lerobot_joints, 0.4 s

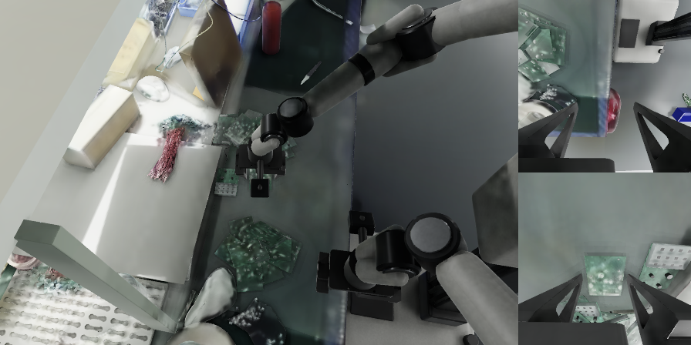R joints -45 18 -60 -70 -27 30 -69, 511 -84 15, -1 0 -100, 99 16 -1, 73. L joints -54 74 -75 -141 -6 59 -57, 295 192 140, -3 2 -100, -100 -4 3, 89. Camera 435 379 821, 9 -50 -86, -98 -18 0
{"right_j1.pos": -45.4, "right_j2.pos": 18.2, "right_j3.pos": -60.3, "right_j4.pos": -70.4, "right_j5.pos": -26.8, "right_j6.pos": 30.5, "right_j7.pos": -69.0, "right_grip.pos": 81, "left_j1.pos": -53.5, "left_j2.pos": 73.7, "left_j3.pos": -75.0, "left_j4.pos": -140.9, "left_j5.pos": -5.8, "left_j6.pos": 58.9, "left_j7.pos": -57.4, "left_grip.pos": 99}

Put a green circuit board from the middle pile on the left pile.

{"right_j1.pos": -45.4, "right_j2.pos": 18.2, "right_j3.pos": -60.3, "right_j4.pos": -70.4, "right_j5.pos": -26.8, "right_j6.pos": 30.5, "right_j7.pos": -68.9, "right_grip.pos": 44, "left_j1.pos": -53.7, "left_j2.pos": 73.3, "left_j3.pos": -74.8, "left_j4.pos": -140.6, "left_j5.pos": -5.7, "left_j6.pos": 58.9, "left_j7.pos": -57.8, "left_grip.pos": 99}
